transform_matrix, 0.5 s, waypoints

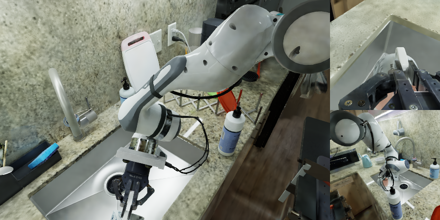R 594 229 173, -21 82 -52, 93 33 14, 16. Camera 369 401 795, 37 -66 -65, -87 -49 0
matrix: -0.289 0.933 -0.212 0.594 0.460 0.330 0.825 0.229 0.840 0.141 -0.524 0.173; gripper: 0.016

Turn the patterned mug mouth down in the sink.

matrix: -0.008 1.000 -0.013 0.623 0.269 0.015 0.963 0.263 0.963 0.004 -0.269 0.156; gripper: 0.000
